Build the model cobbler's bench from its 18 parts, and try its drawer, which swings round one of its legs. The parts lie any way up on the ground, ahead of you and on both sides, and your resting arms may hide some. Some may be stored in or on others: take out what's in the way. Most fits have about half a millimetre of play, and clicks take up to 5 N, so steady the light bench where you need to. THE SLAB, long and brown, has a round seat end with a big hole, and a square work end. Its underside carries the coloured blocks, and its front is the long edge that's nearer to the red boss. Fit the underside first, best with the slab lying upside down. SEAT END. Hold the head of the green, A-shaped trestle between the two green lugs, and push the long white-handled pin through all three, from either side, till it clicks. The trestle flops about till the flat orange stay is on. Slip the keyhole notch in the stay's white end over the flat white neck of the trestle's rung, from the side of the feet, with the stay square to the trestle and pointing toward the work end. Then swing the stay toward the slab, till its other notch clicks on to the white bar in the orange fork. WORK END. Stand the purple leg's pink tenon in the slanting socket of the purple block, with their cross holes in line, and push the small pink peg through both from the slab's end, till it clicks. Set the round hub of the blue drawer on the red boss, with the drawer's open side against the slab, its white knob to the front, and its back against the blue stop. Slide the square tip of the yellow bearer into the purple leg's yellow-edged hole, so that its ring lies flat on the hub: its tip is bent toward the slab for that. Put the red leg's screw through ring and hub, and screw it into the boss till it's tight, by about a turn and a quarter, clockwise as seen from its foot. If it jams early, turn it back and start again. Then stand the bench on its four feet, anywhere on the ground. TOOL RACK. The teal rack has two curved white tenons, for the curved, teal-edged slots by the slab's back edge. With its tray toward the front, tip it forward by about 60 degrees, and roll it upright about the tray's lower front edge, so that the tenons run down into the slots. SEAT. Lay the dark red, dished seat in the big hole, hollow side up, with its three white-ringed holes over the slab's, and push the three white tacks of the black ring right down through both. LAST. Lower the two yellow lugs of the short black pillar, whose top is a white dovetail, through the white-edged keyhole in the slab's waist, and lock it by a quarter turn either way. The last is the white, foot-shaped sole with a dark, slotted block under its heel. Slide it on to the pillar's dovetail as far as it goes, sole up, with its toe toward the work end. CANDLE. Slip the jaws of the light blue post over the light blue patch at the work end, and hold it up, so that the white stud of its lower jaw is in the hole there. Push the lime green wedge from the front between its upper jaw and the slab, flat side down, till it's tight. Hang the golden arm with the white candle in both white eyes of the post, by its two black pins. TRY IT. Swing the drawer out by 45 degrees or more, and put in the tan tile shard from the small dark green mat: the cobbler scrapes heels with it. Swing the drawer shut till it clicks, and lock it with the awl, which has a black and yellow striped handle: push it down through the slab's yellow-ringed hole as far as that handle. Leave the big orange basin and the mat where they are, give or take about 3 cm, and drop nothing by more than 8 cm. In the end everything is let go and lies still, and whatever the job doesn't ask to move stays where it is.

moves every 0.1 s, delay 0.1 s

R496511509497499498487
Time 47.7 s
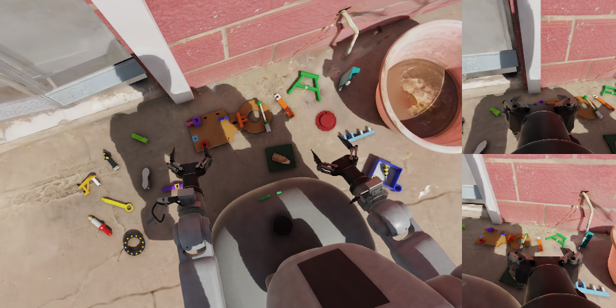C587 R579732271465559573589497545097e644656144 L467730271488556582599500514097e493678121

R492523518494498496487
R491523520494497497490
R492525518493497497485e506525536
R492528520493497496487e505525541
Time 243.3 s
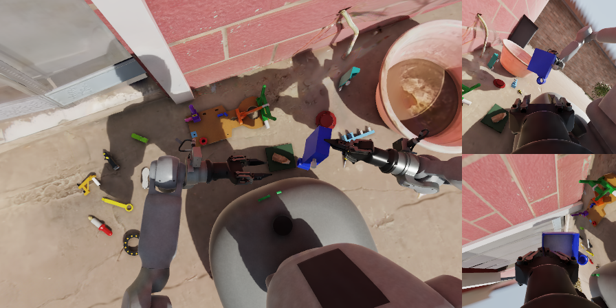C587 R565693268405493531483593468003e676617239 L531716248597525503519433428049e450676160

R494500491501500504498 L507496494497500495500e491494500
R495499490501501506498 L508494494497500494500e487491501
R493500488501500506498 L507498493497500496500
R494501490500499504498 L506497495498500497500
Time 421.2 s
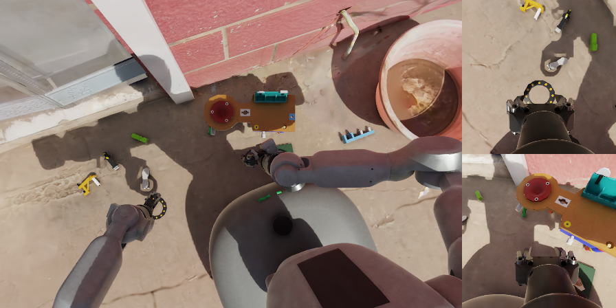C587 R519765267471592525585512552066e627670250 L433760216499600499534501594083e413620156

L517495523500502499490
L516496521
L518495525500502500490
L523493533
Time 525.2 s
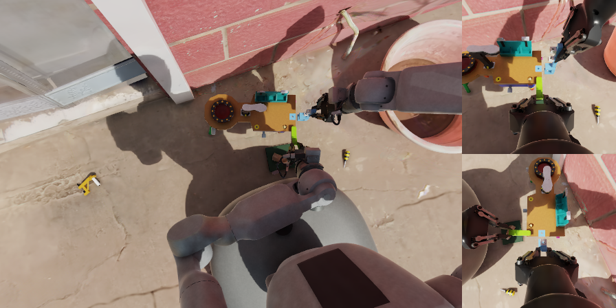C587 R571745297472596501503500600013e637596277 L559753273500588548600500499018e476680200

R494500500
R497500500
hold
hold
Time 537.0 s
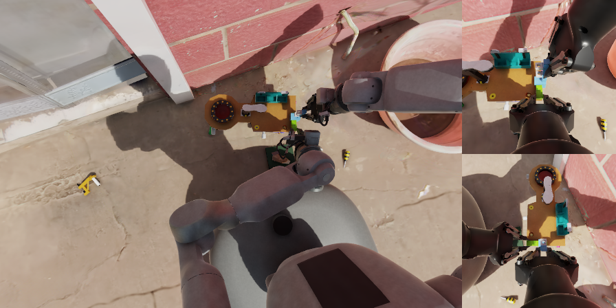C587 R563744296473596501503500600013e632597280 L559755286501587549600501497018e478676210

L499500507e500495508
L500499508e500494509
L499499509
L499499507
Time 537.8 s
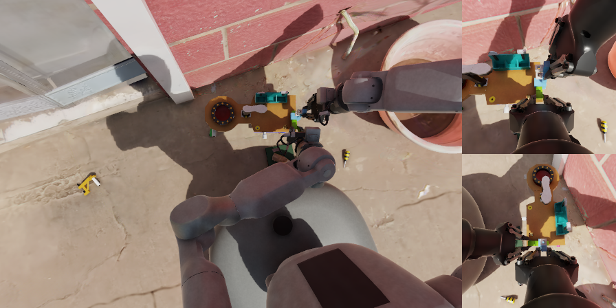C587 R564744297473596502503499600013e632597279 L560755288501588548600501497017e478674213

R499500498 L498499506
R499500498 L498499506
R498500499 L498499506
R498499499 L498499506
R498499499 L498499506
R499500499 L498499506
L498499506
L498499506
R500500499500500500515 L499500503501500500515
R501500500500500500515 L500500500500500500515
R501500500500500500513 L500500500500500500513
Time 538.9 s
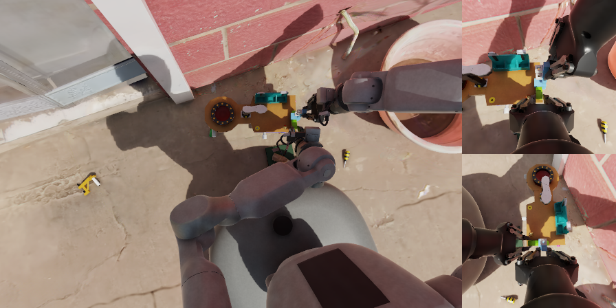C587 R563744296473596501503500600017e632597279 L560755288501588548600501497023e478674213

R503501505
R503501506
R503501506
R503500506
R503500505
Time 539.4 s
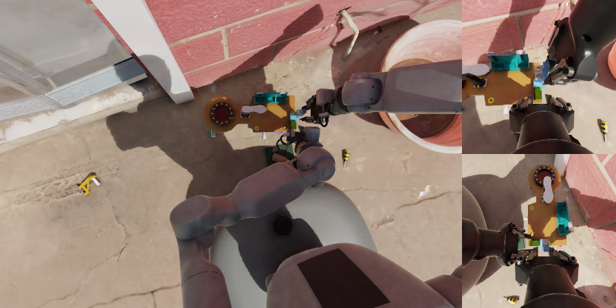C587 R563744296472596501503500600025e632597279 L560755288501588548600501497031e478674213

R503501503
R502500502
hold
hold
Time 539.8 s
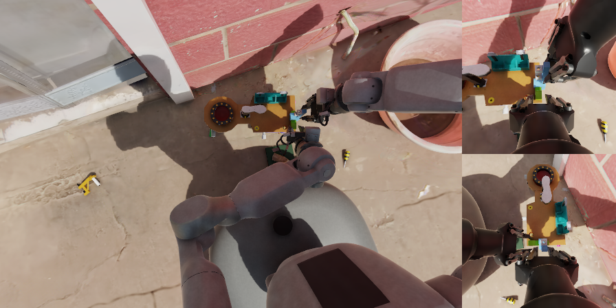C587 R563744296472596501503500600025e632597279 L560755288501588548600501497031e478674213

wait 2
R501498500 L500489494
R501497500 L500477488
R501496499 L492475482500499499500
R501496497 L482478480501498499500
R501497497 L483487485
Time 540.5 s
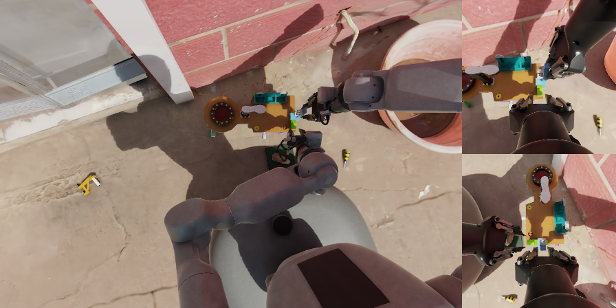C587 R564743297473596502503499600025e633596279 L557747283500587549600501498031e474674211

R501497497 L482496489501498499500e479495494
R501497498 L472503490501497499500e473493491
R501497498 L463507488501496500500
R501498498 L477503492
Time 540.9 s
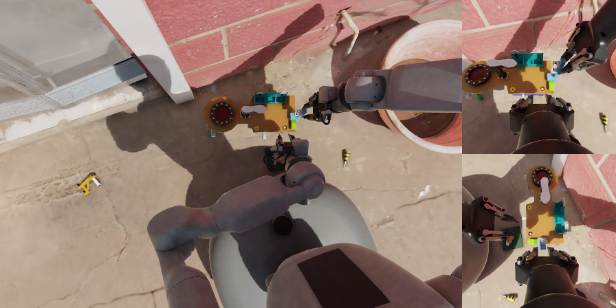C587 R564742297473596502503499600025e634595279 L546746279499587550600500503031e464673207

R501498497 L479504491501498500500
R501497498 L472504490502497500500
R501496498 L464508486501496500500
R500497498 L479505490
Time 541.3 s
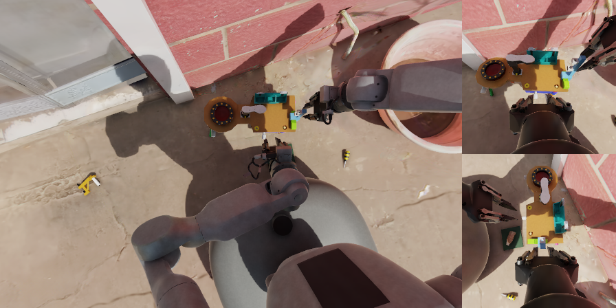C587 R565741297473596502503499600025e634594278 L535748276496585552600500507031e456671201

R501496497 L478504491501498500500
R501494497 L471505490502497500500
R502492498e500491499 L463508486501496500500
R501495497e498492500 L478505490e483491491
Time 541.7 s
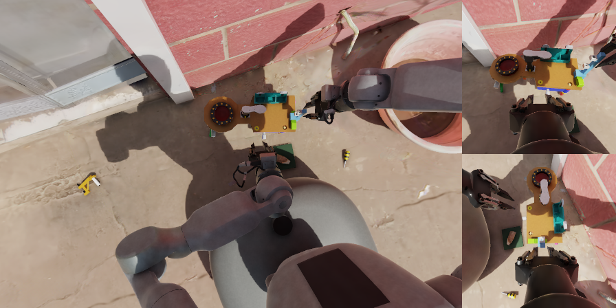C587 R565739297473596502503499600025e635593278 L524749272494584553599500511031e448669195

R501495497 L478504491501497500500e484490492
R501494496 L472504491501497500500
R501492498 L463507488501496500500
R501496497 L477504491
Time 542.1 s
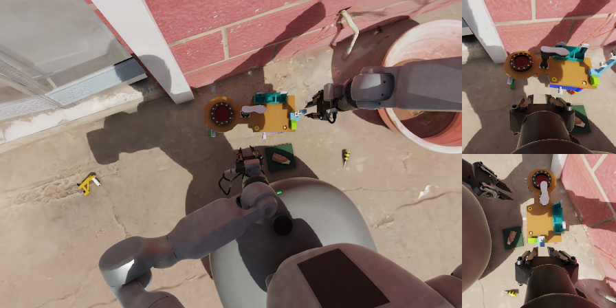C587 R566736297473596502503499600025e636590277 L511751268492583555599499517031e440664188

R501495497 L477505490501497500500
R502494497 L472504490502497500500
R502493498 L463508487501496500500
R501495498 L477505491
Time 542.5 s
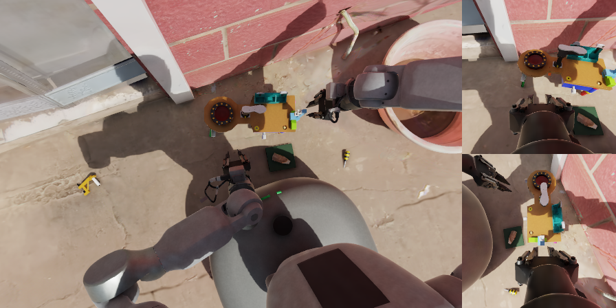C587 R566734297473596502503499600025e637588276 L501753265490582556598498521031e434660183

R501495498 L476504491501497500500
R502494497 L471504491502496500500
R502493497 L462507488501496501500
R501495497e498493499 L476504492
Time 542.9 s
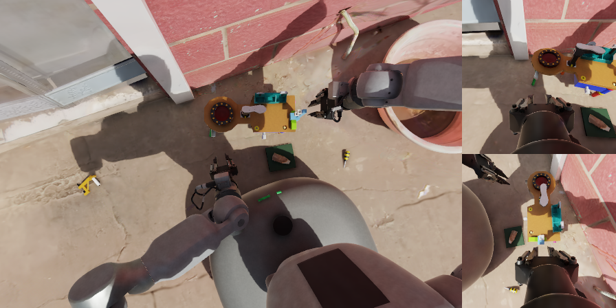C587 R567732297473596502503499600025e638587275 L491755262488581557597497525031e429656176

R501495498e497492499 L474504492501497500500
R502493498 L470505491502496499500
R501492497 L461507488501495500500
R501494497 L474504493500497501500e492488494
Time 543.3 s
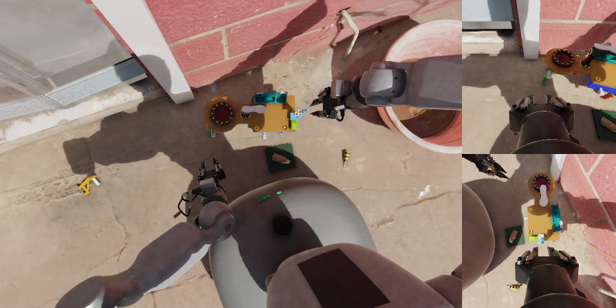C587 R568729297473596502503499600025e638584275 L480756258486580558596496529031e425651171

R502496498 L474504493501497501500e492488495
R502496499 L470505491502496500500
R502496500 L460508486501495500500
R501497499 L474506490
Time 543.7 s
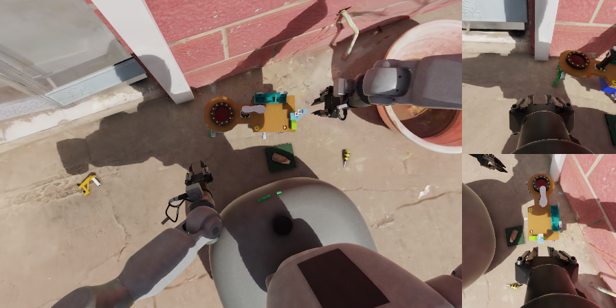C587 R569727298473596502503499600025e639582274 L468758256483579559594495534031e422646167

R501499501499501500500e494496502 L473505491500497501500
R501501502e493496503 L469505491501496500500
R502501505499500499500 L460507487501495500500
R501500504 L472504492501497501500
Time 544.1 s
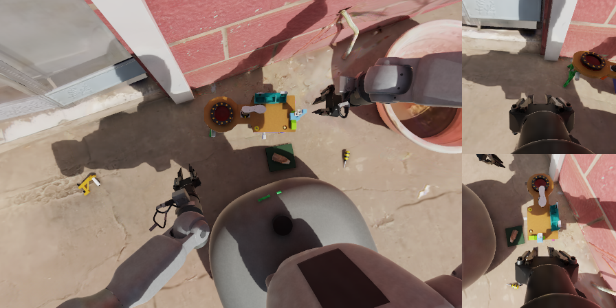C587 R569727298473596501504500600025e638581274 L457760252481579559592494538031e419641163

R501501505 L473504492501497501500
R501501505499500499500 L469505491502496500500
R502502506498501499500 L459507487501495501500
R501502505 L472505491500497500500
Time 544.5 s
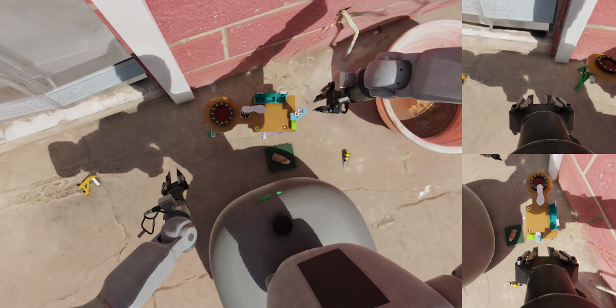C587 R570727300474597500504501600025e636581275 L446761249478577560591493542031e418638159

R501501505 L473504492501497500500
R500501505 L468504491502496500500
R501502507499500500500 L459506487501495501500
R500501505 L471504491501497501500
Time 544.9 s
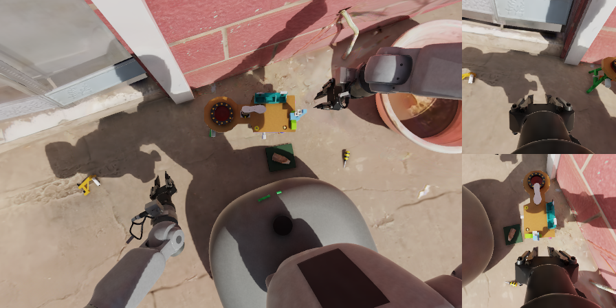C587 R571728303475597499505503600025e635581275 L433764245475576560588492547031e417634156

R500501506499500500500 L472504492501497501500
R500501505 L468505490501496500500
R501502507499501500500 L459505487501495501500
R500501504 L471503491501496501500
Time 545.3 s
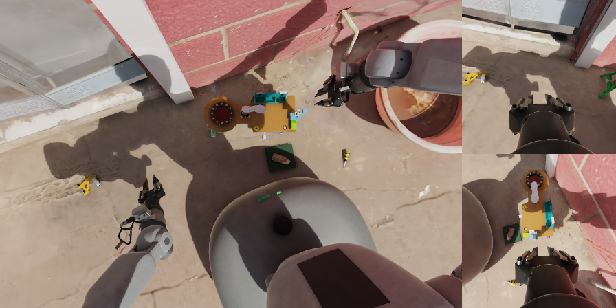C587 R572728305475597498506504600025e634582276 L422765241473575560586491550031e416632155

R500501505499500499500 L472504491501497501500e498495502
R500501506 L468504491502496500500e498495501
R500502508499501500500 L459505487501496501500
R500501504 L471504490500497501500
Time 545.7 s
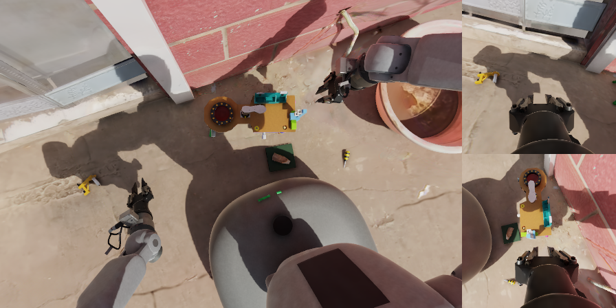C587 R573728307476597497506505600025e633582277 L412767239471574560584489554031e416631154

R500501504499500500500 L471503491501497501500
R500501505498500500500 L468504491502496500500
R501502508 L459505487501495501500
R500501506 L471503491501497501500
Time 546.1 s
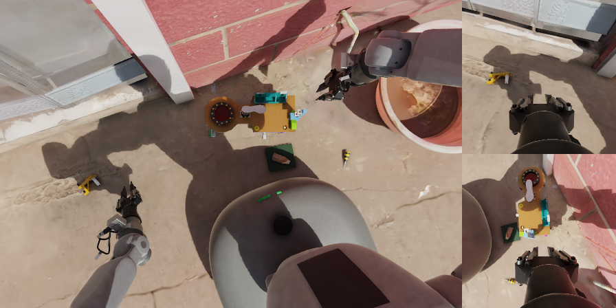C587 R574729310476597495507507599025e632583277 L399769235468573560581488558031e416631153

R500501505499501500500 L471503491501497501500
R500501505 L467504489501496500500
R501502507499500499500 L461504488501495501500
R500501504 L472503492501497501500
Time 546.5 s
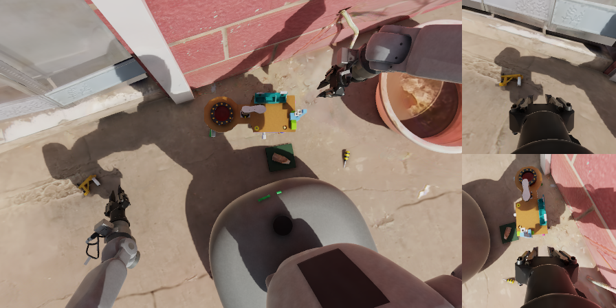C587 R575729312477597494508508599025e631584278 L387770231465572560578487562031e416631153

R499501504 L478503493501498500500
R499501503 L480503494501498500500
R499501503499501500500 L479502493500497501500
R499501502 L484502495
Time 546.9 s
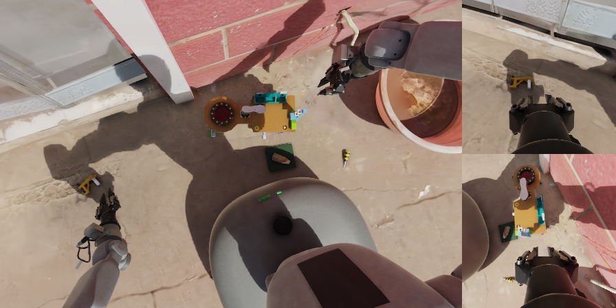C587 R575729314477597493509509599025e630584278 L380772229463572559576487564031e417633153

R500501502 L487501496501499500500
R499501501 L488501496
R499501501 L489501496500498501500
L491501498
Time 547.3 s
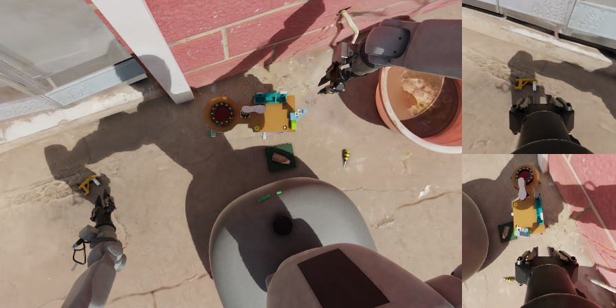C587 R575730314477597493509509599025e630585279 L376772228462571559575486564031e417634153

R499500501 L492501498
L491501497501499500500
L493500497
L496500499
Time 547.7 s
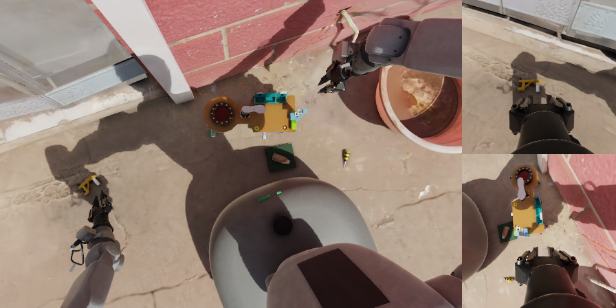C587 R575730315477597493509509599025e630585279 L373773227461571559574486566031e417635154

L498499500
L498499500
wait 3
L491508510
L484517520
L485513519
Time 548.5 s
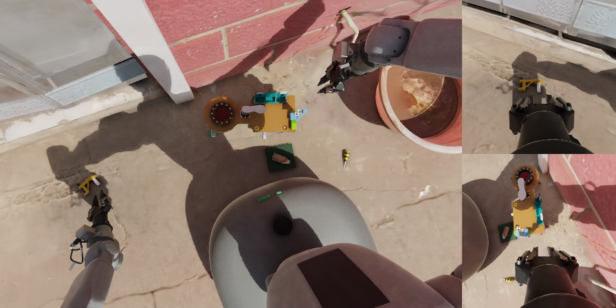C587 R575730315477597493509509599025e629585279 L372775229462571559574486565031e418637155

L482511516
L481516517
L485516519
L486512513
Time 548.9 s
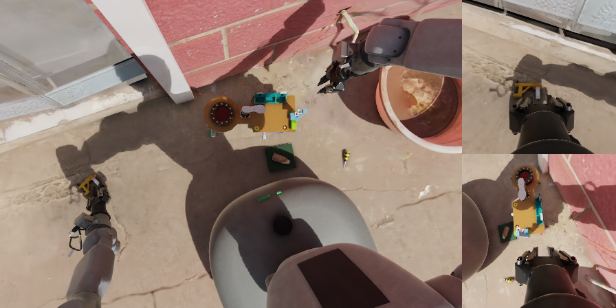C587 R575730315477597493509509599025e629585279 L367782237462571559574485565031e422647162

L487508507
L491505506
L494502503500500501469
L497500501500500500469
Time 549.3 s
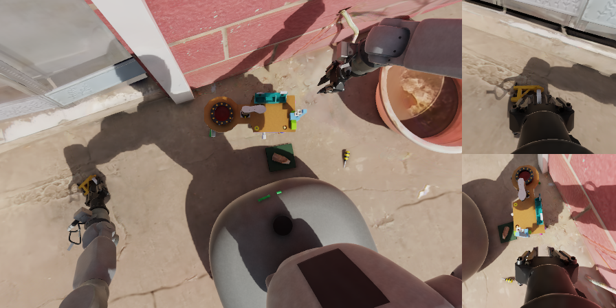C587 R575730315477597493509509599025e629585279 L364785240461571559574486566021e426653166

L499499501500500500480
L500499501500500500490
L500499501500500500490
L500499501500500500490
L499495501
L499490500
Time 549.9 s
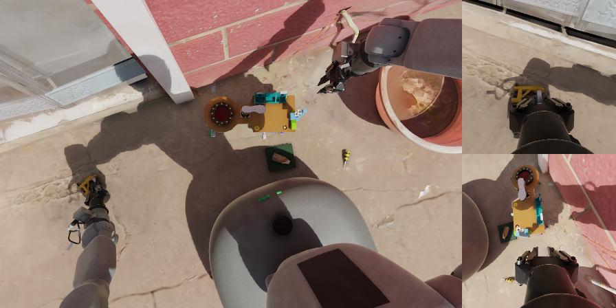C587 R575730315477597493509509599025e629585279 L363785240461571559574486566011e426652166

L500480500
L502473501
L504470502
L507471502
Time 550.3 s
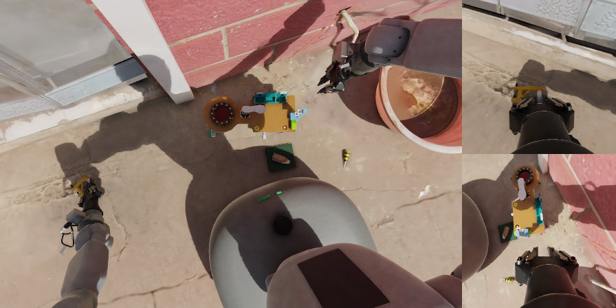C587 R575730315477597493509509599025e629585279 L362776240460570559574487566011e421644162

L507483502
L505495502
L505502501
L502502500
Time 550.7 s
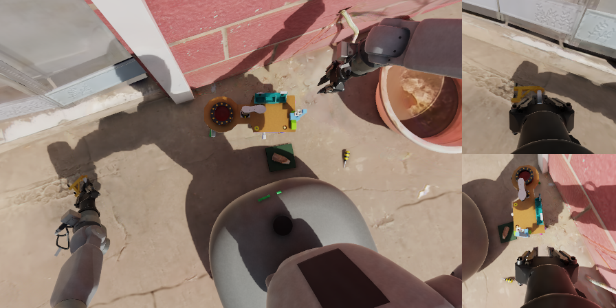C587 R575730315477597493509509599025e629585279 L363770240461570559574486566011e418638159

L502502500
L502501500
hold
hold
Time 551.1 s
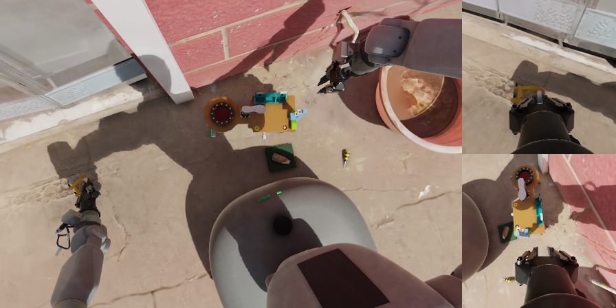C587 R575730315477597493509509599025e629585279 L363770240461571559574486566011e418637159

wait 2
L514494500501508501490
L529489501502516501490
L522493498501511500490
L523493498501511500490
L531489500502516501490
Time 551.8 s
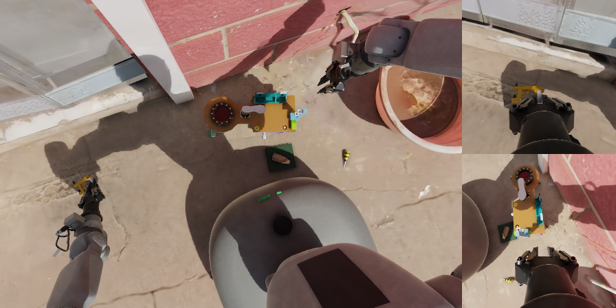C587 R575730315477597493509509599025e629585279 L372767241471569566584486552011e417634157

L521493497501511501490
L522493498501511501490
L531489500502517501490
L520493498501511500490
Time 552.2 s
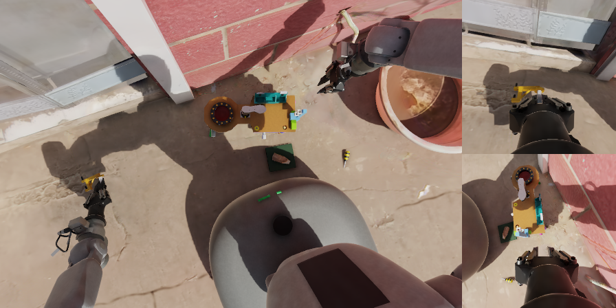C587 R575730315477597493509509599025e629585279 L384762241486566574594486530011e416630154

L519492500502511501490
L530488502503516501490
L533487501503519501490
L533486502503519502490
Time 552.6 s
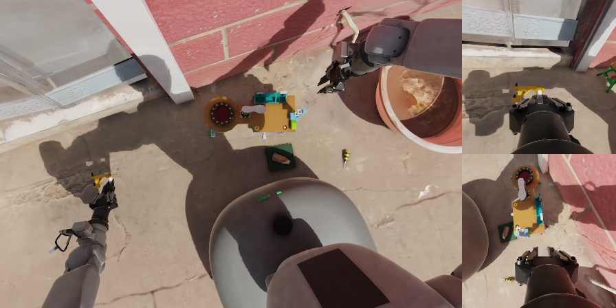C587 R575730315477597493509509599025e629585279 L393759241499564577598487512011e415628153

L532487503503519502490
L533487503504519501490
L531487503504519502490
L528488502503518503490
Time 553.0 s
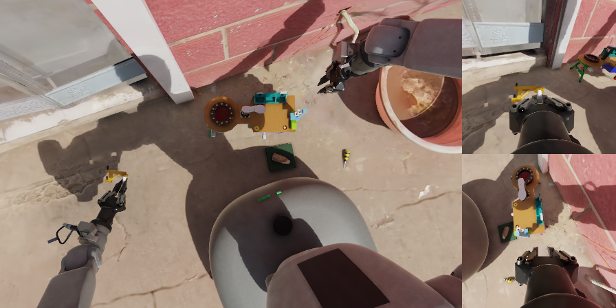C587 R575730315477597493509509599025e629585279 L408754242520561577598489483011e414626153

L528487503504518502490
L531487504504519502490
L530489504504519503490
L530488507505519503490
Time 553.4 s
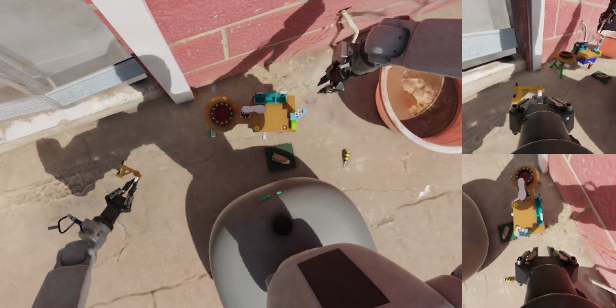C587 R575730315477597493509509599025e629585279 L420749243538558572590495456011e414625154

L531489506505519502490
L531489507505518503490
L529490507505518504490
L530488508505518503490
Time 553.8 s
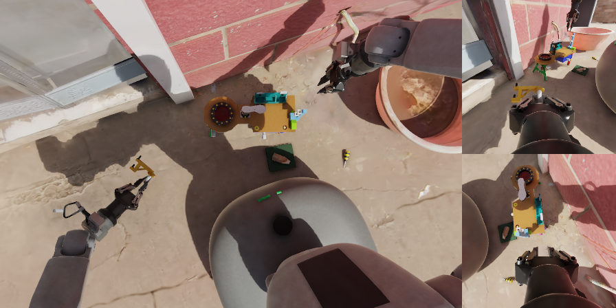C587 R575730315477597493509509599025e629585279 L432745244554556563574502433011e414625156

L530488509505518503490
L529488510506518503490
L530488510506519504490
L530489510506519505490
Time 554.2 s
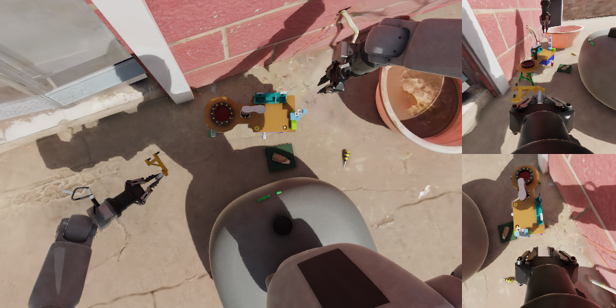C587 R575730315477597493509509599025e629585279 L444741246567556550553511416011e414626160

L530488512506518505490e501506505
L530489511506518505490e502507505
L518492508504510502490
L516493507504509502490
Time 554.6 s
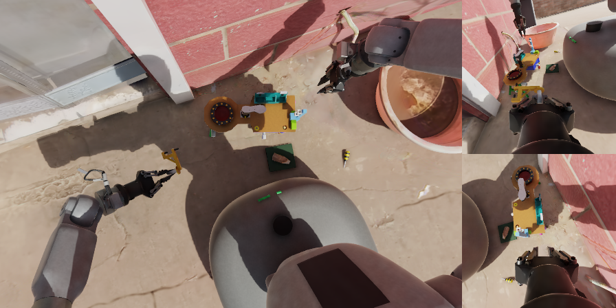C587 R575730315477597493509509599025e629585279 L455738249573558536530521407012e414627162

L516494505504510504490
L520491509505511503490
L512494506503506501490
L509496505502505501490
